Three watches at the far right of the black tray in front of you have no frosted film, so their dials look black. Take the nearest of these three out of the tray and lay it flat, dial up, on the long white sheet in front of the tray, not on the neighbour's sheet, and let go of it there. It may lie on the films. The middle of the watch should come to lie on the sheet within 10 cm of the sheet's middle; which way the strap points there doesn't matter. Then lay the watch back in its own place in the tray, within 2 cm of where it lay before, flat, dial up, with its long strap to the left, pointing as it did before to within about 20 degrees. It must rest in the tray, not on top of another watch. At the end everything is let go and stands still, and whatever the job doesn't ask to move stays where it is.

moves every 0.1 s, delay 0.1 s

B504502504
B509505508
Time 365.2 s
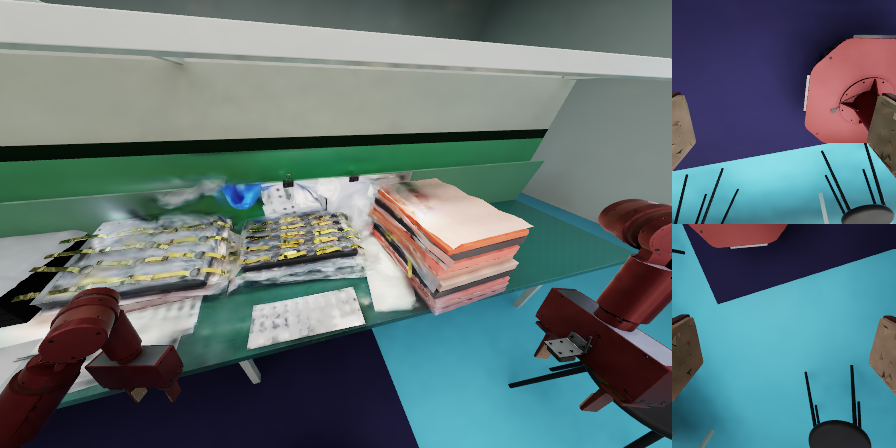C535 R607607281497598480506520598074e664569267 L398649284502598481600498502074e370625251 E500536

B513507510
B516509512
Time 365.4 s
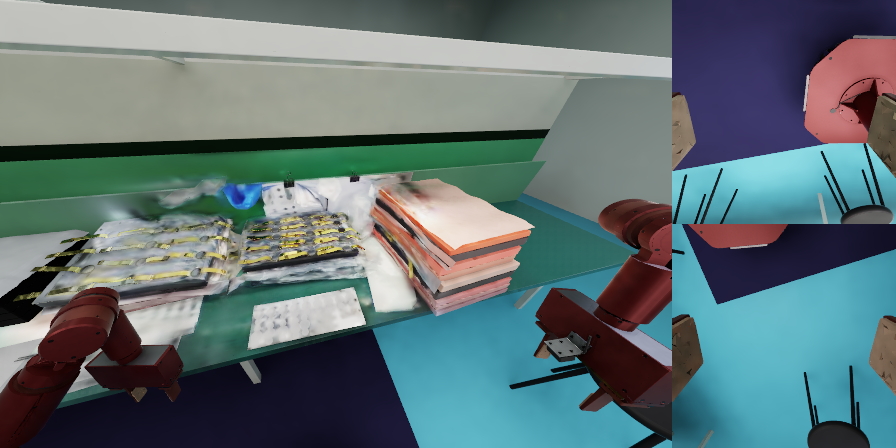C535 R606607282497598480506520598074e664569268 L397649284502598481600498502074e369625252 E500536

B516510513
B517510513
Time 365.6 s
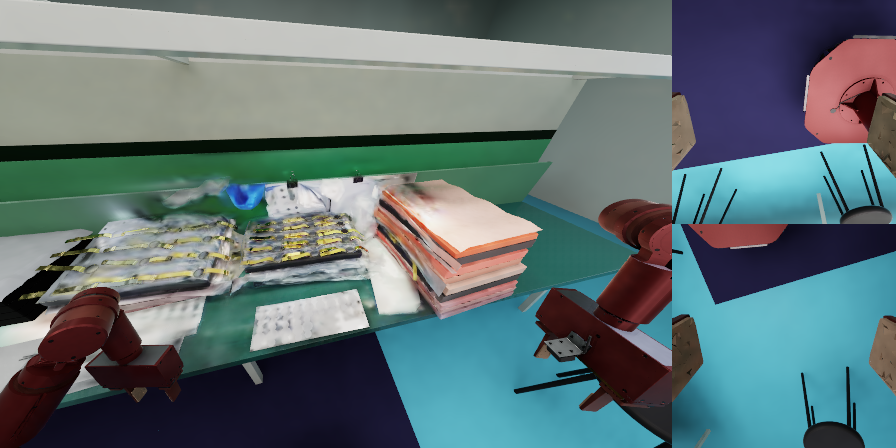C534 R601606282497598480507520598074e658568267 L392648287502598481600498500074e363623255 E500536

B517510513
B517510513
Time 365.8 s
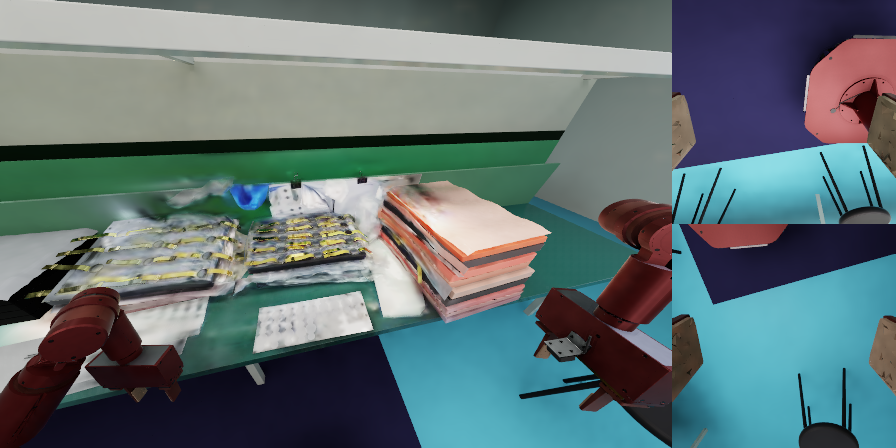C534 R604605281497598480505520598074e662567267 L395648283502598481600498502074e367623250 E500536

B517510513
B516510513
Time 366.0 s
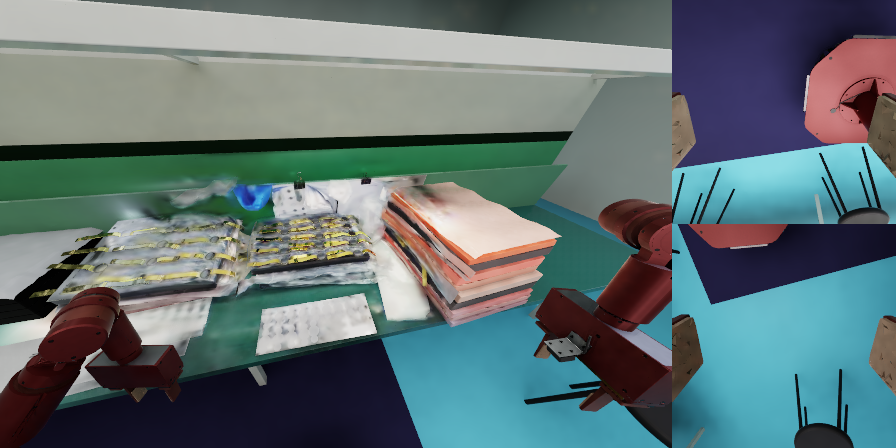C534 R604606283497598480507520598074e662568268 L395648288502598481600498501074e367624255 E500536

B516510513
B516510513
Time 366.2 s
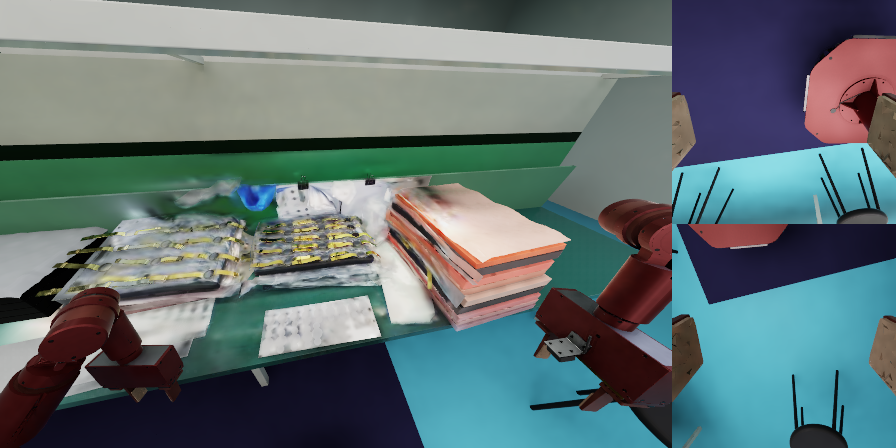C535 R606608280497598480506520598074e663570265 L397651283502598481600498501074e368626251 E500536

B517510514
B517510514
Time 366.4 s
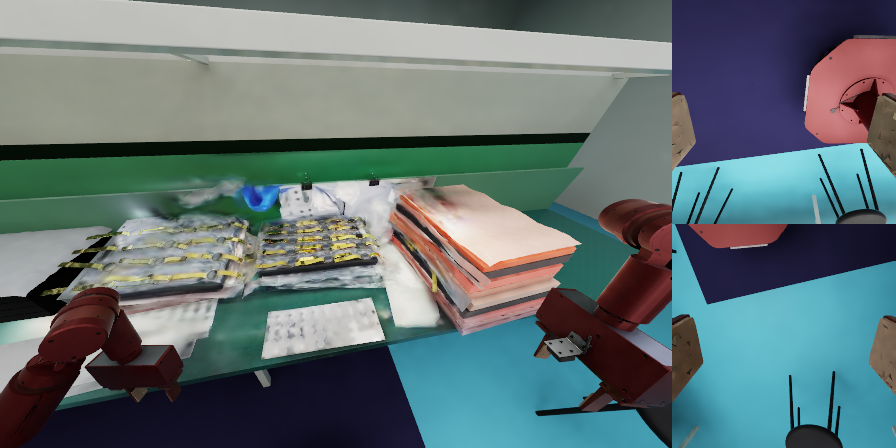C534 R604607280497598480506520598074e662569266 L395650282502598481600498502074e367625250 E500536

B517509514
B517509514
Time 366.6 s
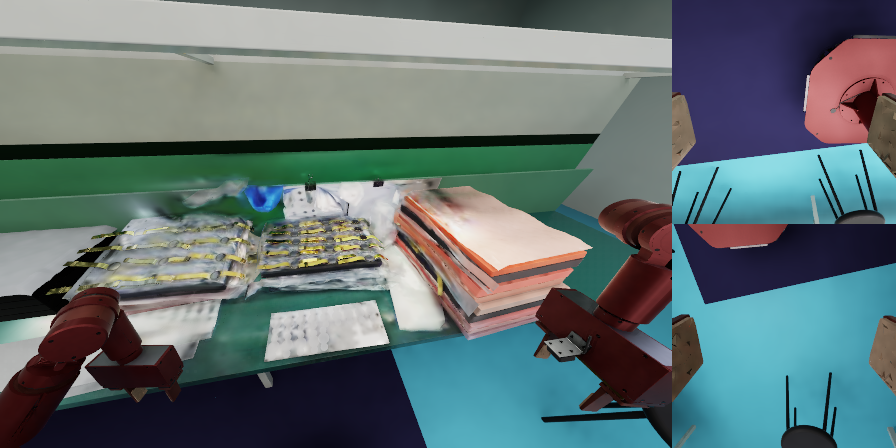C534 R604610281497598480507520598074e661571265 L395652285502598481600498501074e367627253 E500536

B517509513
B517510513
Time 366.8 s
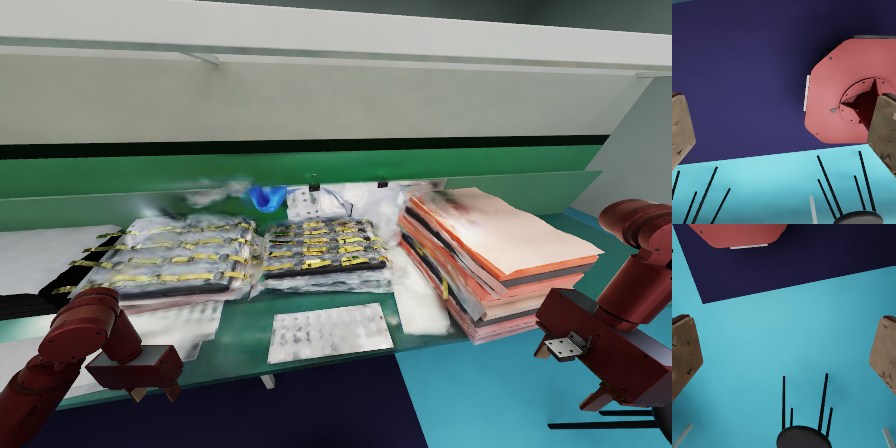C534 R606607281497598480507520598074e663568266 L397649286502598481600498501074e368624254 E500536

B517510513
B517510513
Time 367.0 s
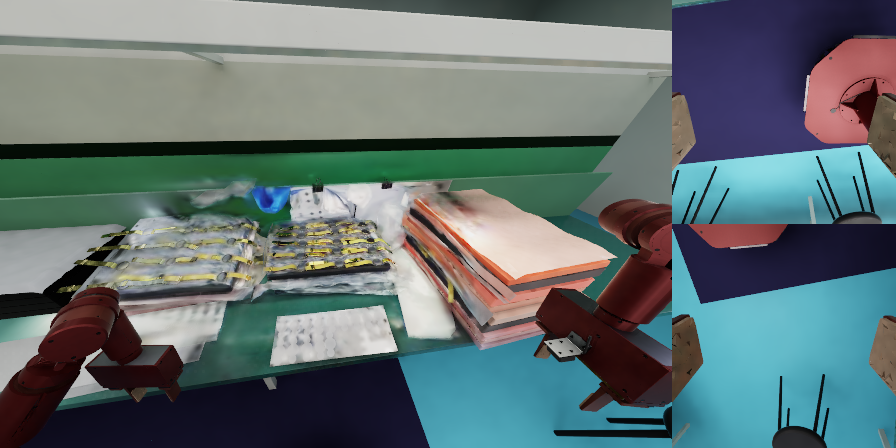C535 R605608284497598480505520598074e662570269 L396650285502598481600498502074e368625252 E500536

B516510513
B516510513
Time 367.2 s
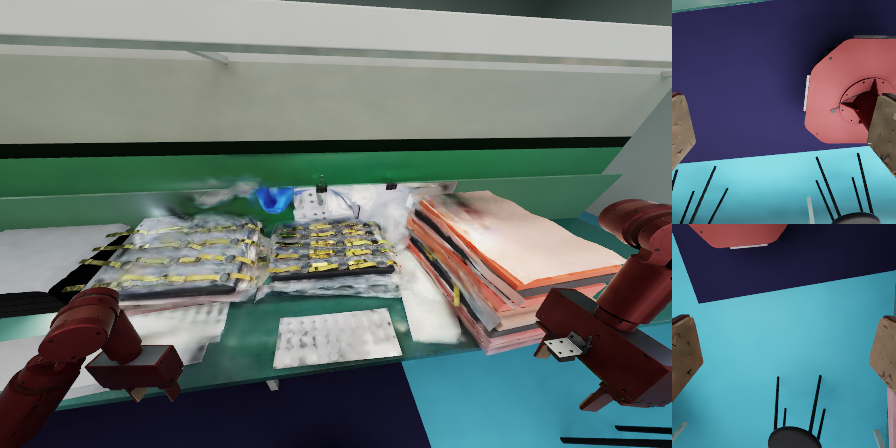C535 R605609280497598480507520598074e662570264 L395651285502598481600498500074e367626252 E500536

B516510513
B517510514
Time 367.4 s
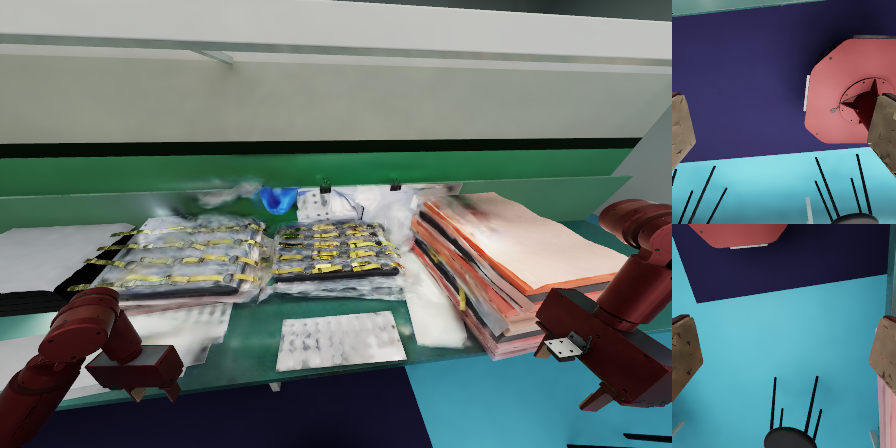C534 R604607283497598480506520598074e661569268 L395649287502598481600498501074e367624255 E500536

B517510514
B517509514
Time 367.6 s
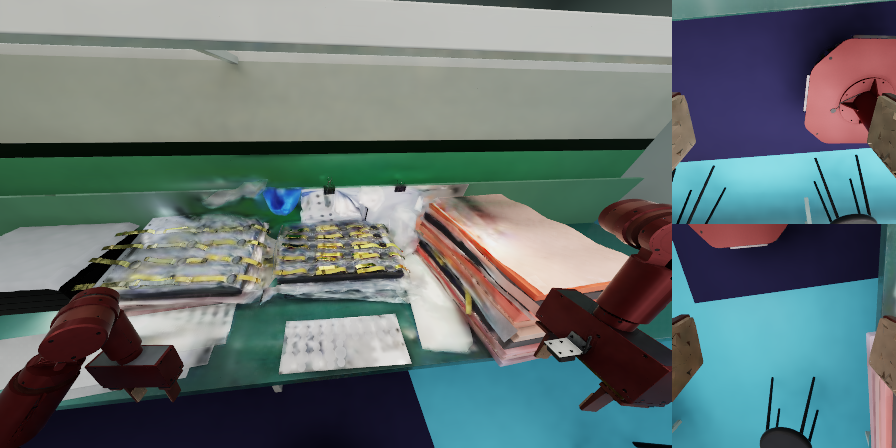C535 R605606282497598480506520598074e663568267 L396648285502598481600498501074e368624253 E500536

B517509513
B517509513
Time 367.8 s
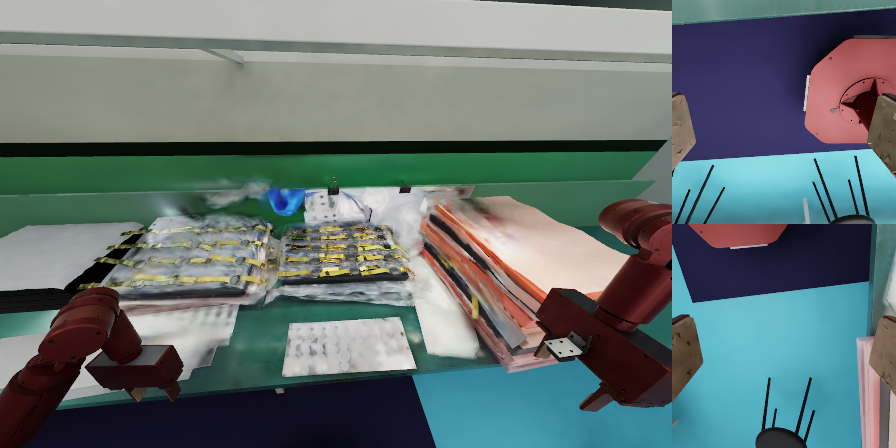C534 R606608282497598480506520598074e663570267 L396650284502598481600498502074e368625252 E500536

B517510513
B517510513
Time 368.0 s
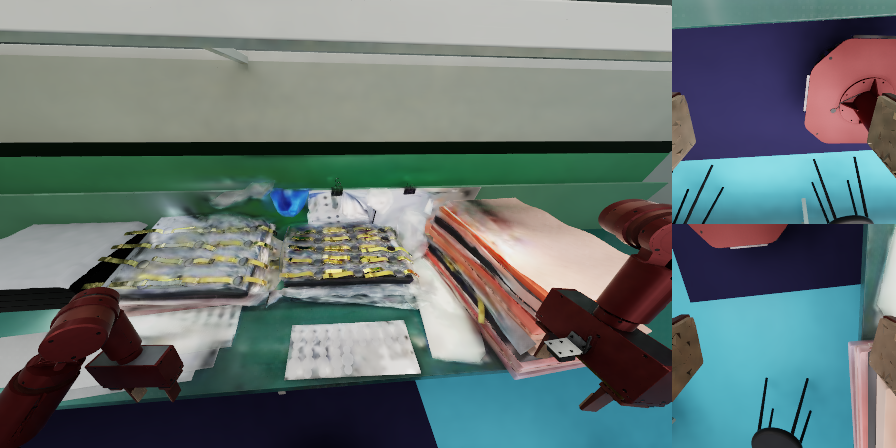C534 R606608282497598480506520598074e663570267 L396650284502598481600498502074e368625252 E500536

B517510513
B517510513
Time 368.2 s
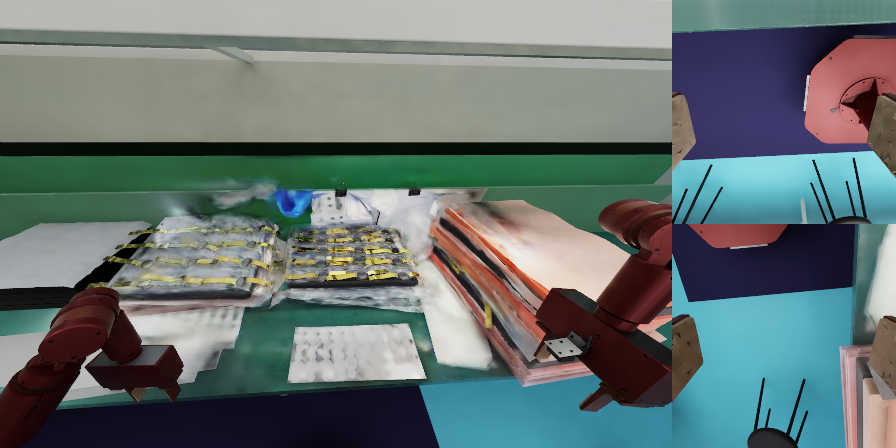C535 R603607281497598480506520598074e660569266 L394650285502598481600498501074e366625253 E500536

B517510513
B517510513
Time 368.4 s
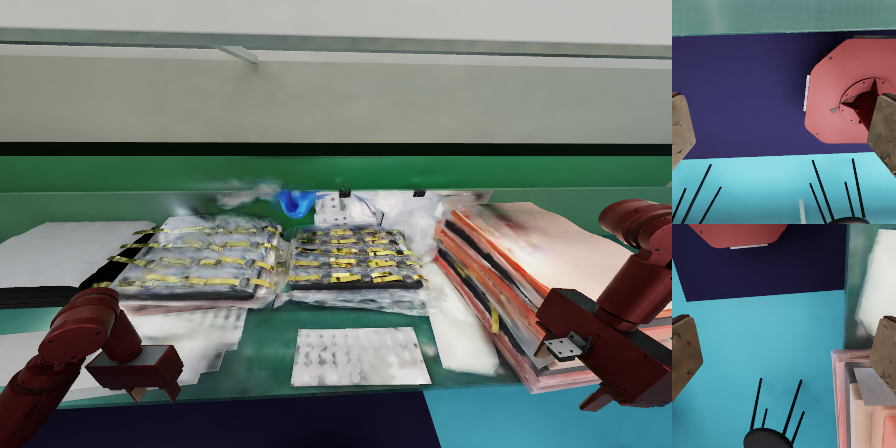C533 R605606282497598480507520598074e662568267 L396649287502598481600498501074e368624255 E500536

B516509513
B516509514
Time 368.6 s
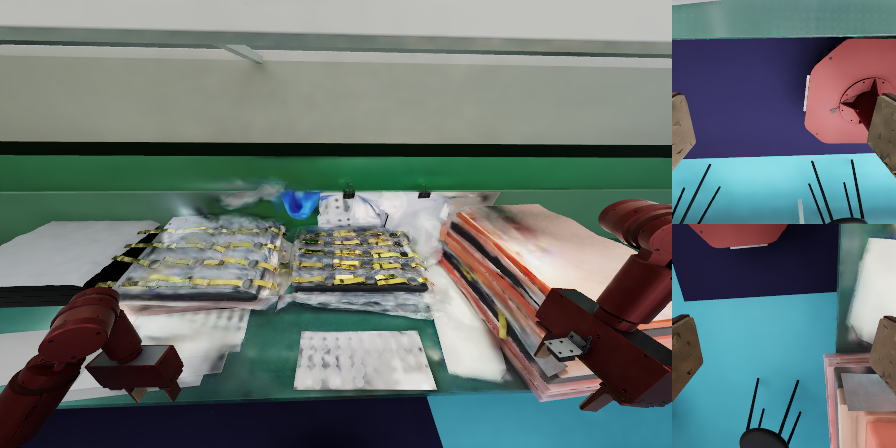C535 R604607280497598480506520598074e661569266 L395649284502598481600498501074e367625251 E500536

B516509514
B517510513
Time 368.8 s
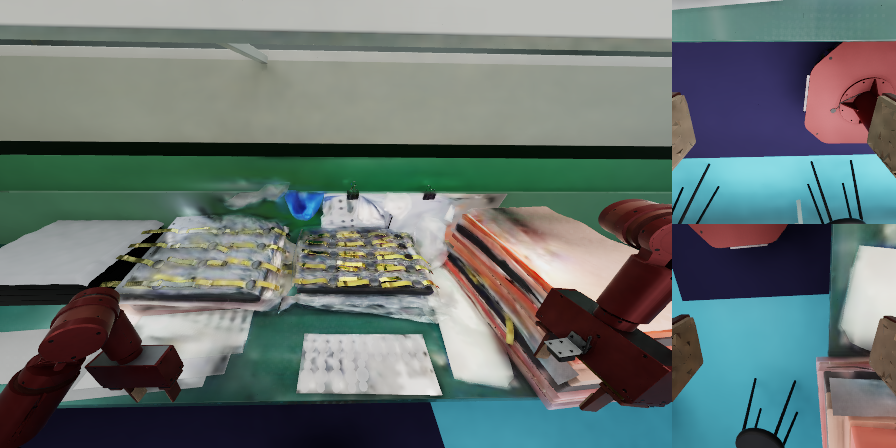C534 R607605281497598480505520598074e664567267 L397648282502598481600498502074e370623249 E500536

B517510513
B517510513
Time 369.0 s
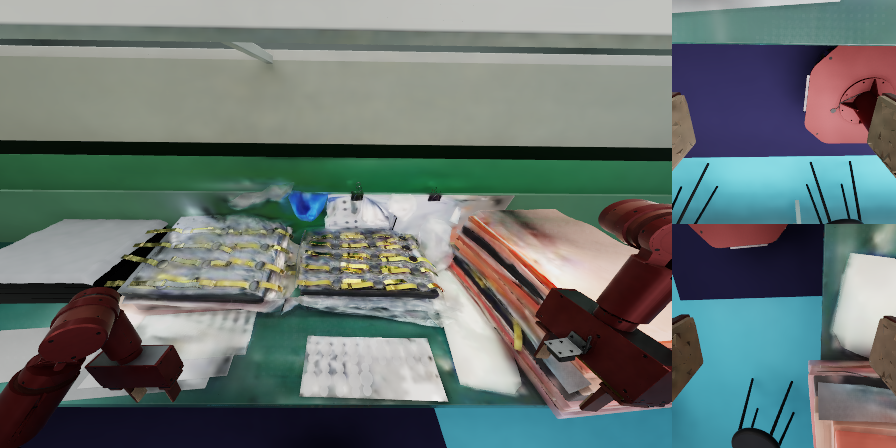C534 R606607283497598480507520598074e663569267 L397649287502598481600498500074e369624255 E500536

B517510513
B517509513
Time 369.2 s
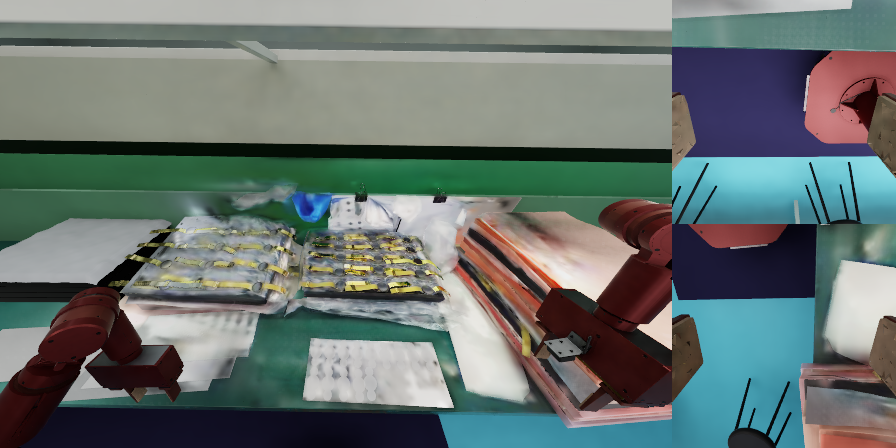C534 R603606281497598480506520598074e660568266 L394649284502598481600498501074e366624252 E500536

B517509513
B517509514
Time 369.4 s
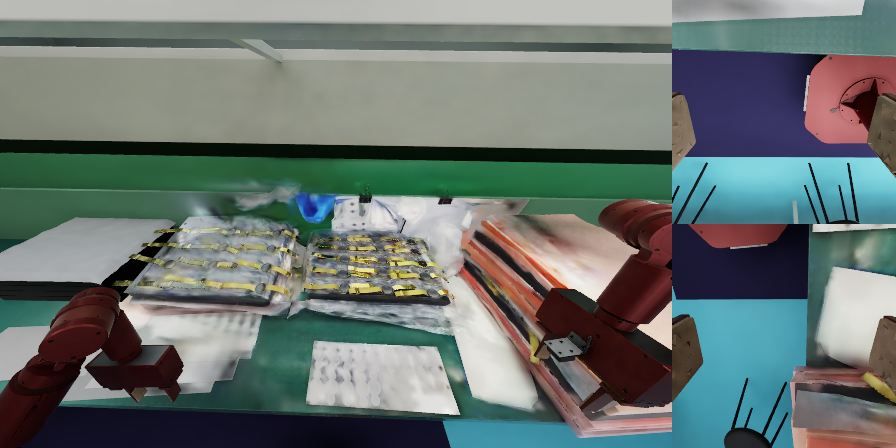C534 R604607280497598480507520598074e661569265 L395649285502598481600498500074e366625253 E500536

B517510514
B517510513
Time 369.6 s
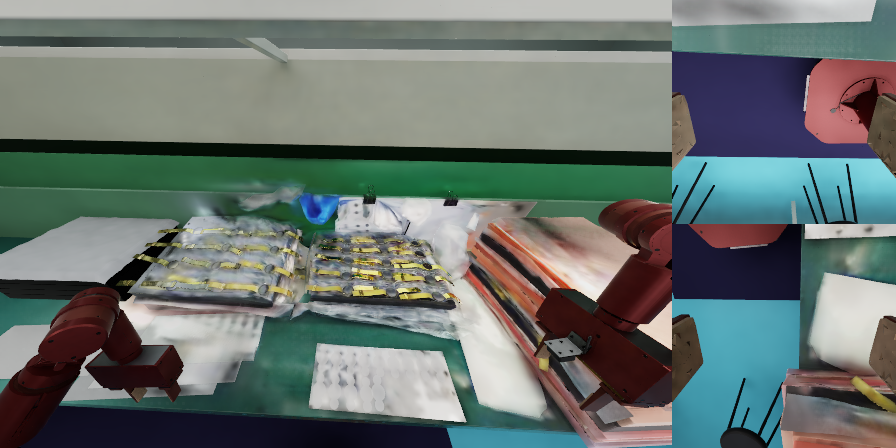C534 R602611282497598480506520598074e659573267 L393653284502598481600498502074e365629252 E500536

B517510513
B517509513
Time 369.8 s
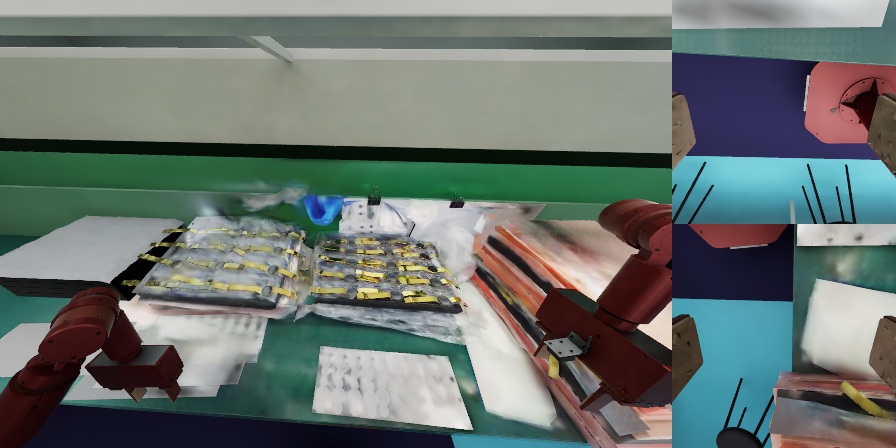C535 R608612281497598480505520598074e665574266 L399655282502598481600498502074e371630250 E500536

B517509513
B517509514
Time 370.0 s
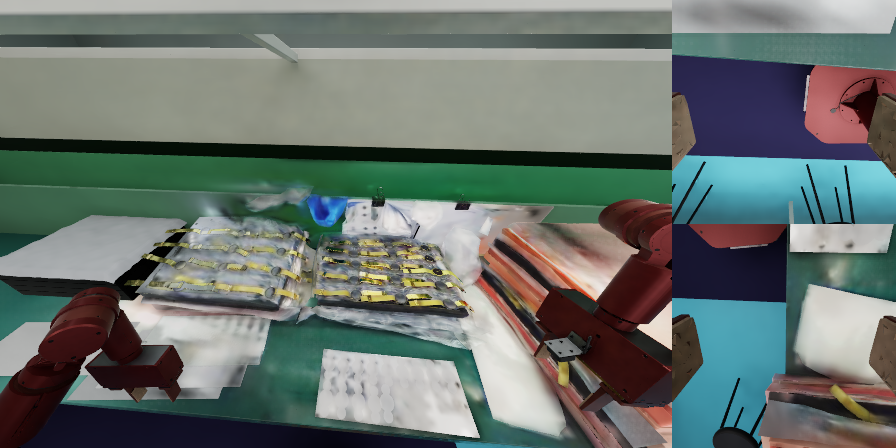C533 R605605282497598480507520598074e662567267 L396648286502598481600498501074e368623254 E500536

B517510513
B517510514
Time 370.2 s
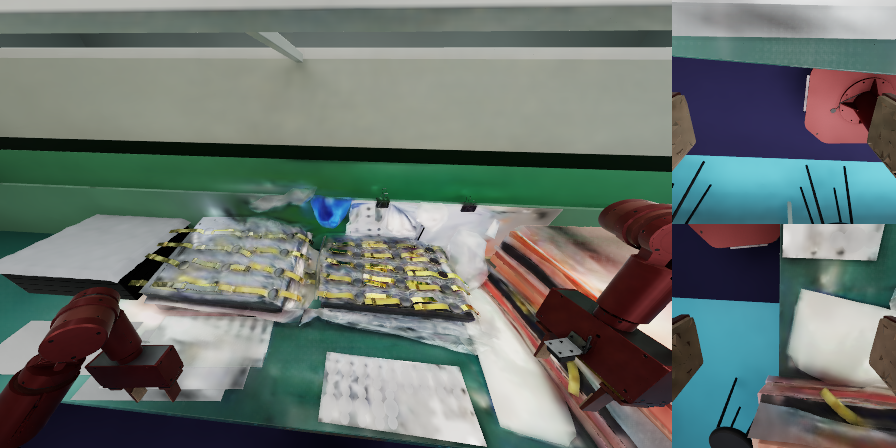C535 R602608279497598480506520598074e659570264 L392650282502598481600498501074e364626250 E500536

B517510514
B517509513
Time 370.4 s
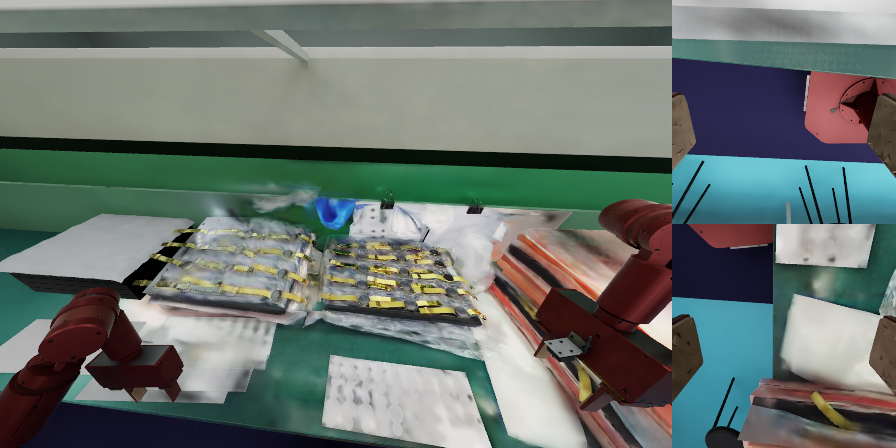C534 R604611281497598480506520598074e662572266 L395653284502598481600498501074e367628252 E500536

B516509513
B516509513
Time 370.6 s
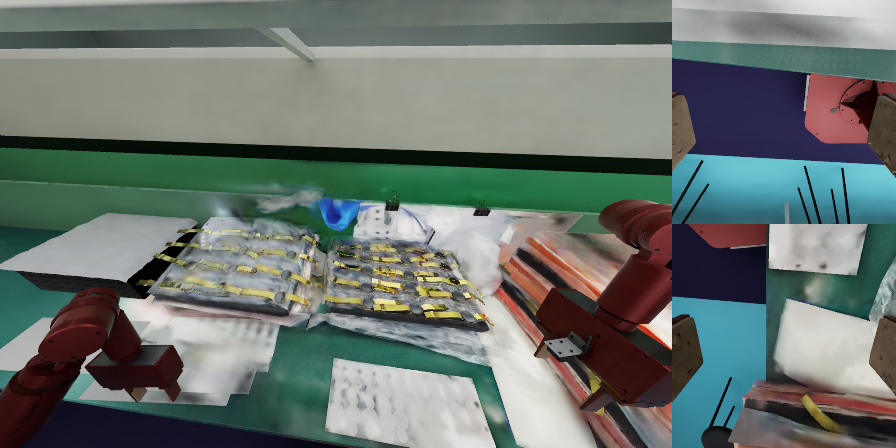C534 R604606282497598480506520598074e661567267 L395648284502598481600498502074e367623251 E500536

B516509513
B517510514
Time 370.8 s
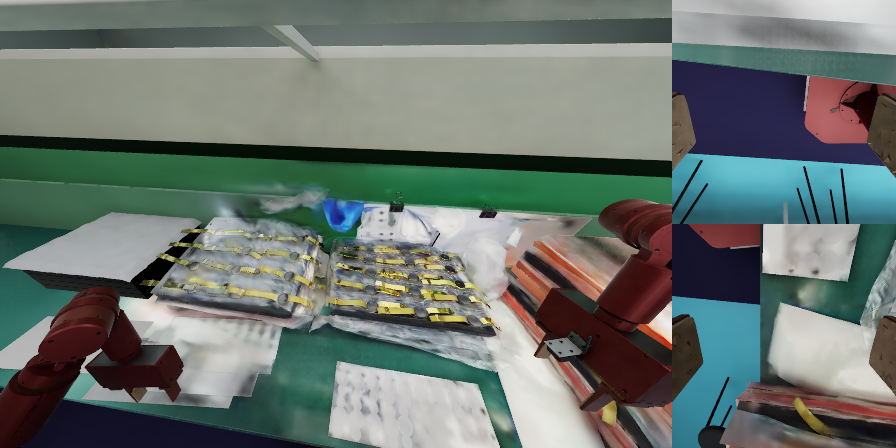C535 R602609283497598480506520598074e659571269 L393651286502598481600498501074e365627254 E500536

B517510514
B517510514
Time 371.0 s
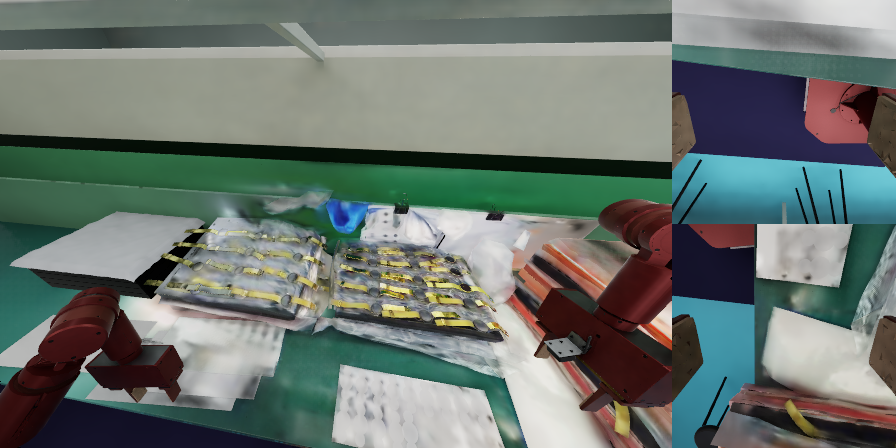C535 R603606281497598480505520598074e660568267 L393648283502598481600498502074e365623250 E500536

B517509513
B517509513
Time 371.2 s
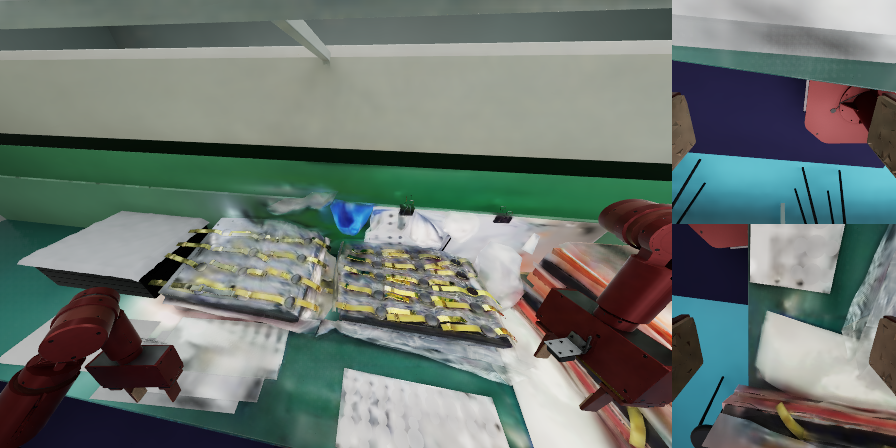C535 R604610281497598480506520598074e661572266 L395652283502598481600498502074e367628251 E500536

B517509513
B513507509
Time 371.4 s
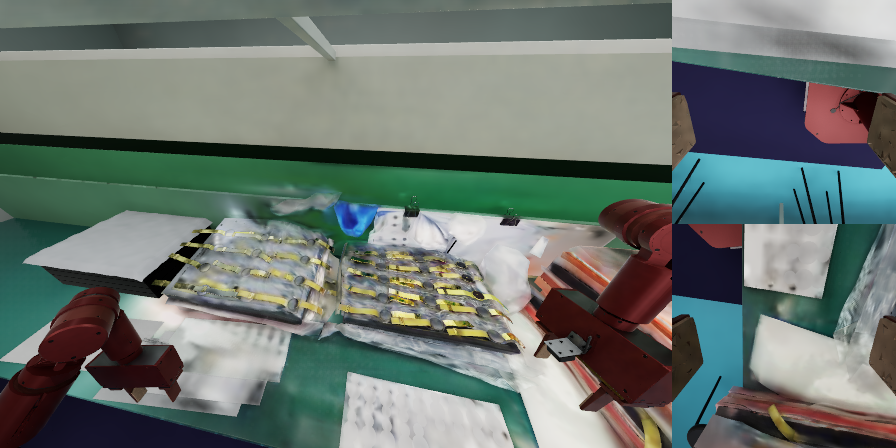C535 R607609285497598480506520598074e665570270 L398651288502598481600498501074e370626256 E500536

B508505506
hold
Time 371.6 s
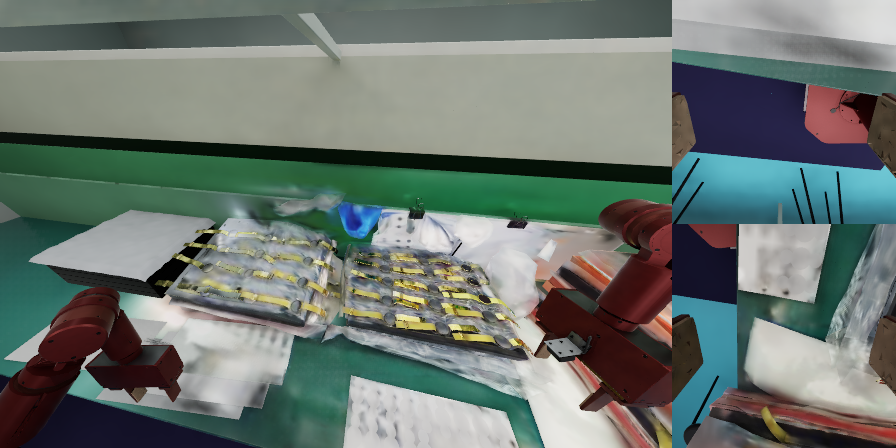C534 R602608279497598480506520598074e660570264 L393651283502598481600498501074e365626251 E500536

hold
hold
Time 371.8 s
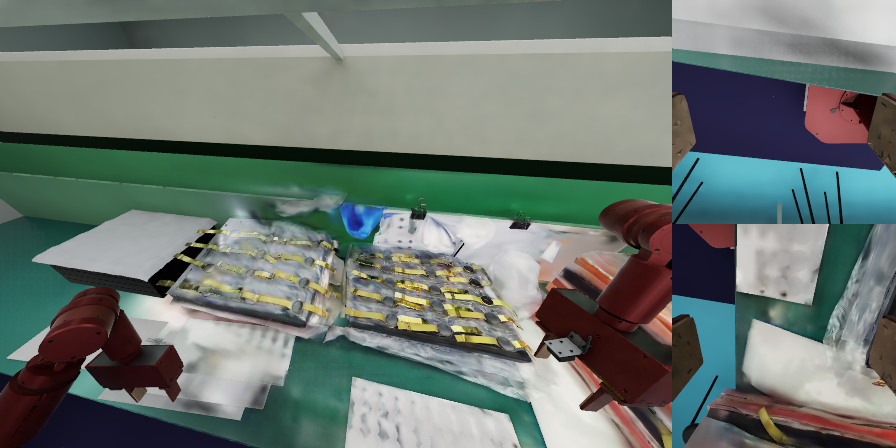C534 R603608279497598480506520598074e660570264 L394651283502598481600498501074e365626251 E500536

hold
hold
E360569
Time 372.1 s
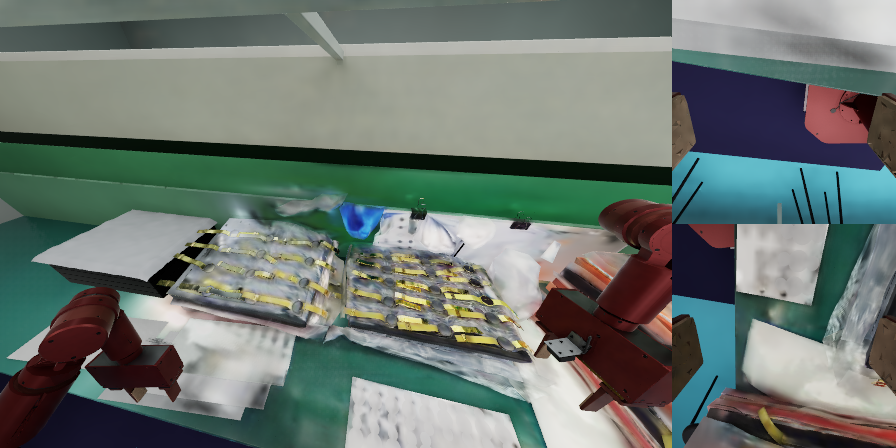C534 R603608279497598480507520598074e660570264 L394651283502598481600498501074e365626251 E498538

E360569
E407524
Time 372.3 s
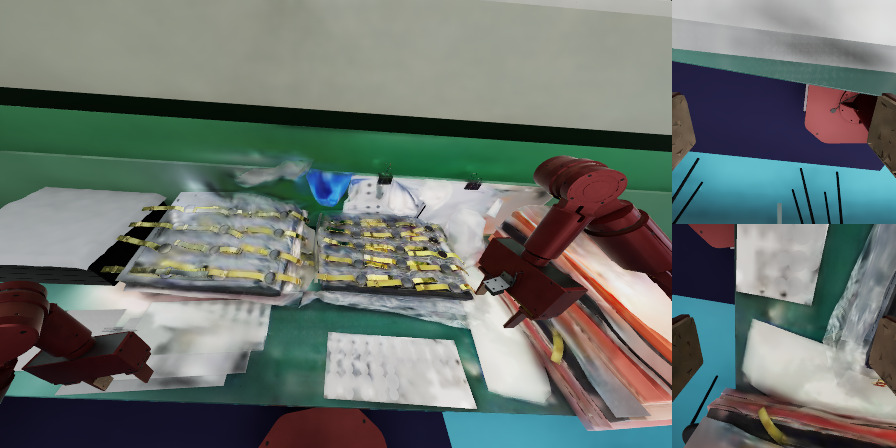C544 R597604295500598480491520598074e656566289 L390646267505598482599498516074e367621230 E486546

E475502
hold
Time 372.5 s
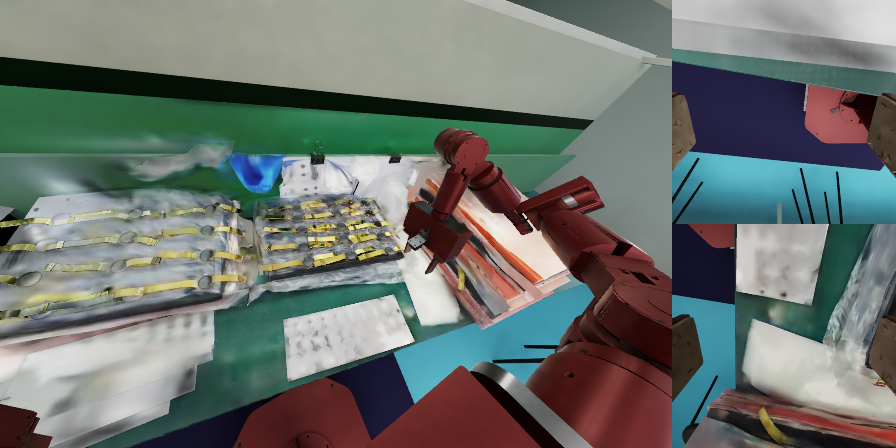C545 R573602324506598481462520590074e631563335 L384644234510598484589498545074e373619193 E472550

hold
R497500503e499500500
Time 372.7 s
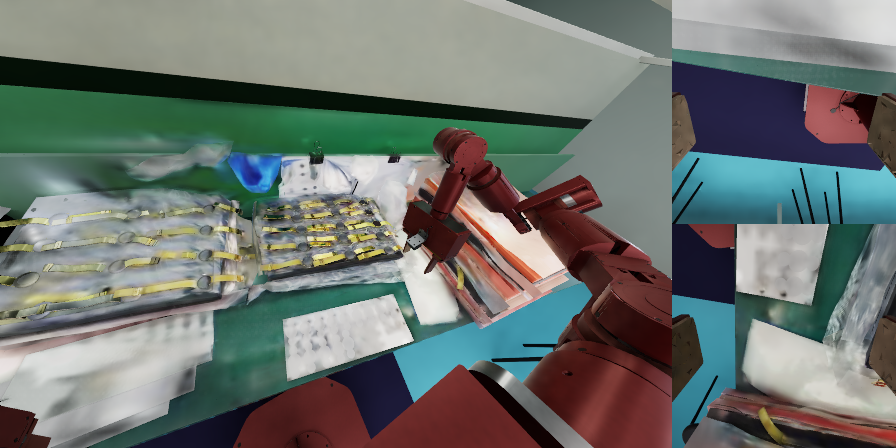C545 R573602324506598481462520590074e630563336 L384644234510598484589498546074e373619192 E472550

R490502509499501502500e497500501
R481505519499502505500e496500502
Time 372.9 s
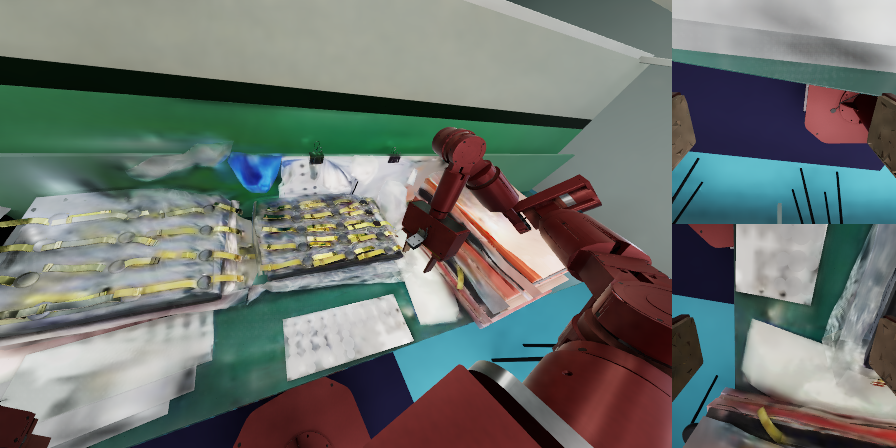C545 R571602325506598481462520590074e630563336 L384644234510598484589498546074e373619192 E472550

R475508529499503507500e493500503
R472511538499503507500e491500504
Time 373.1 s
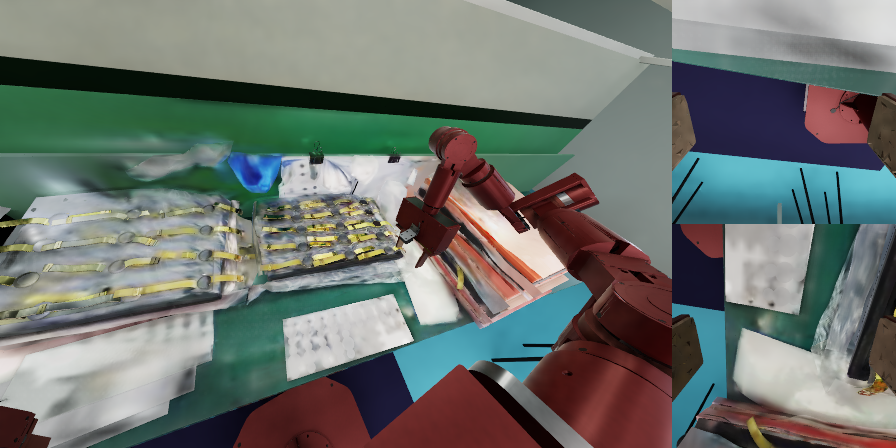C545 R567603330501598480463519591074e629563337 L384644234510598484589498546074e373619192 E472550

R473515548501504506500e488498505
R477520555503504504500e487498505
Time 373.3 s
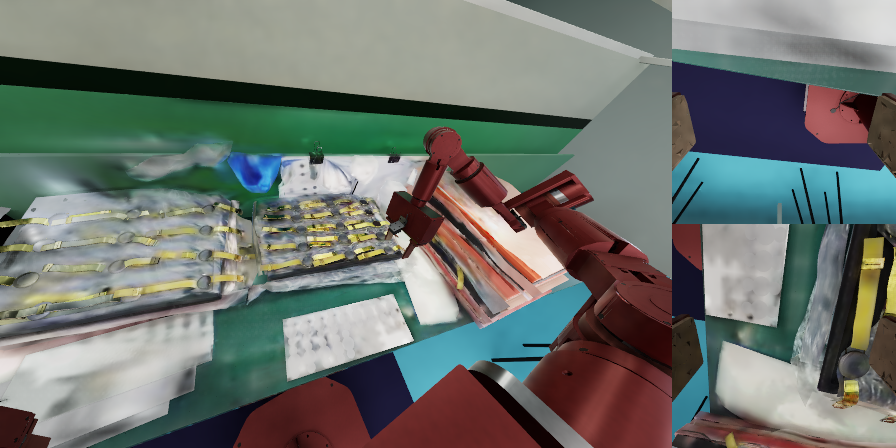C545 R561606339495598480464517592074e627563338 L384644234510598484589498546074e373619192 E472550

R484525560505504503500e487498505
R494528562506504501500e488497504
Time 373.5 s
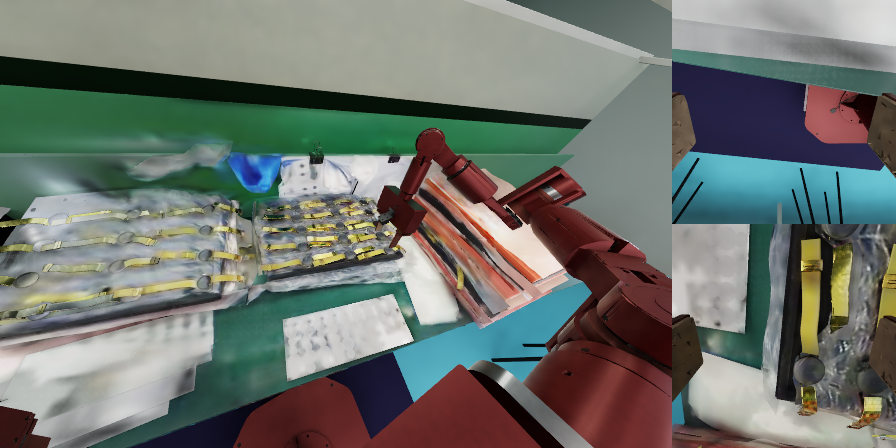C545 R556611352492598483466513593074e624563339 L384644234510598484589498546074e373619192 E472550

R503528562507503498500e488497504
R510527558508502496500e488497504
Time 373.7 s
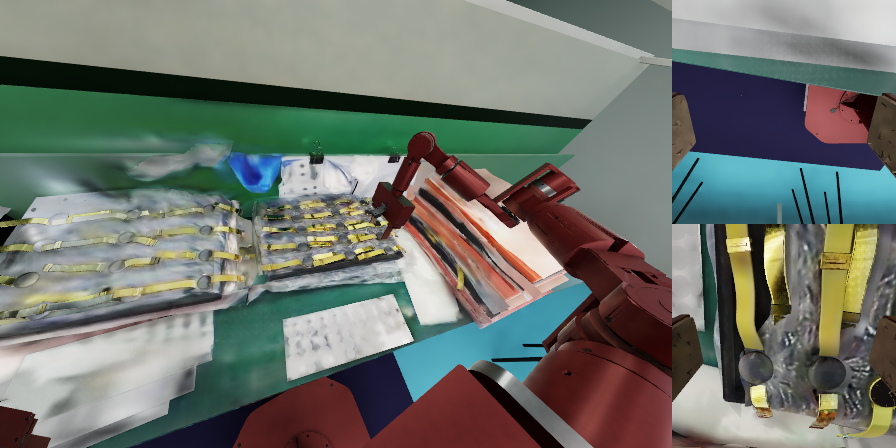C545 R556617366491599488468509594074e621562340 L384644234510598484589498546074e373619192 E472550

R516524551508501495500e490497503
R518520542506500495500e493497502
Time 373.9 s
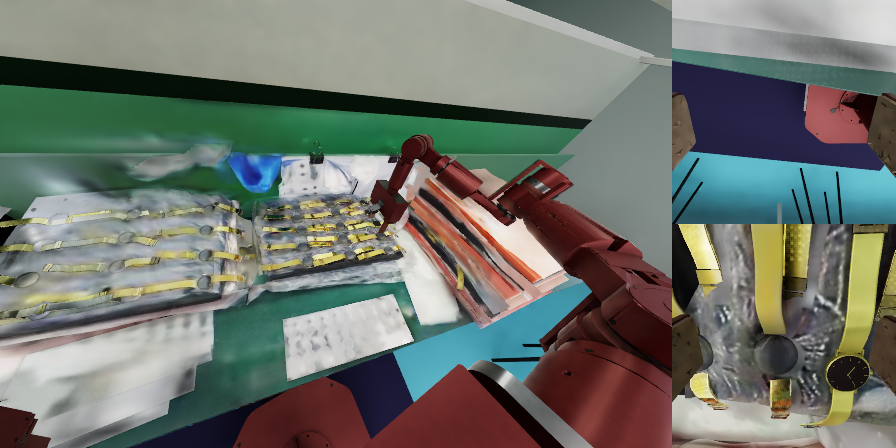C545 R559623378495600494469504595074e619562341 L384644234510598484589498546074e373619192 E472550

R516514530504500496500e494497502
R510507517503500498500e498499501
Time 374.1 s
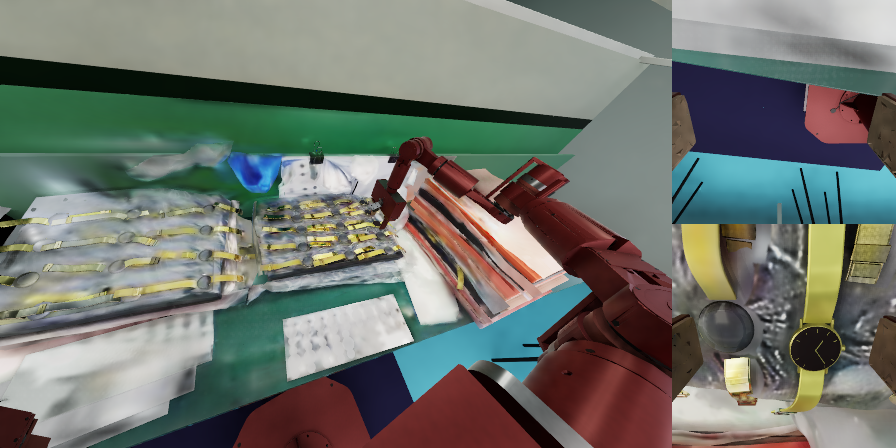C545 R563627386498600498469501595074e617561341 L384644234510598484589498546074e373619192 E472550

R503502506e500500500
hold
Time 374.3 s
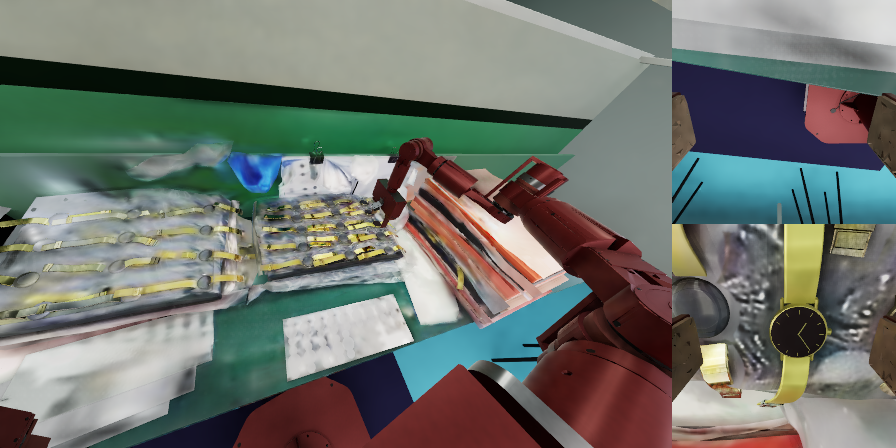C545 R564628389499600500469500595074e617561341 L384644234510598484589498546074e373619192 E472550

hold
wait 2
R502505503500501500477
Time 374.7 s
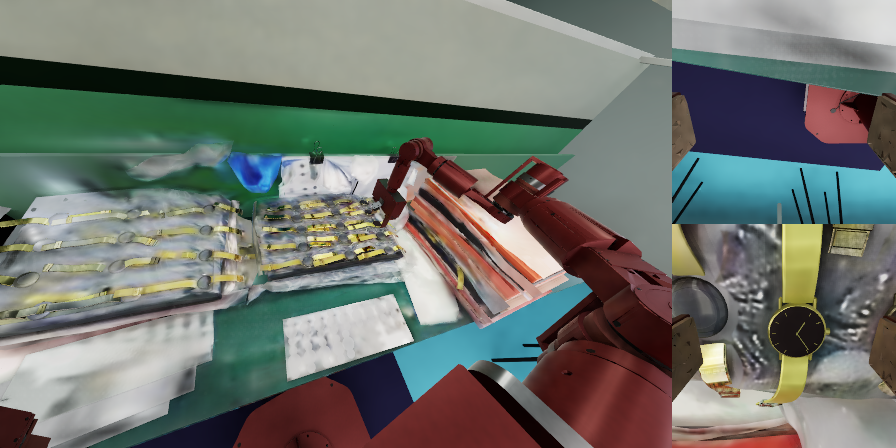C545 R564628389499600500469500595074e617561341 L384644234510598484589498546074e373619192 E472550

R504510505500501500477
R503510505500501500493
